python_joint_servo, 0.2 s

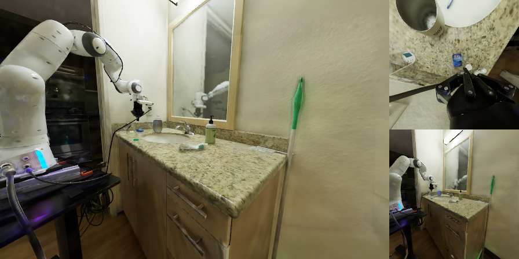R joints -6 29 20 -97 -8 124 -71, 657 130 110, -1 5 -100, -100 9 2, 0. Camera -176 -797 202, 91 39 -14, 40 -92 3
arm.servo_j([-0.113, 0.504, 0.342, -1.689, -0.138, 2.161, -1.232])
arm.gripper.move(0.000)

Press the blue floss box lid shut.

arm.servo_j([-0.101, 0.565, 0.333, -1.626, -0.153, 2.177, -1.235])
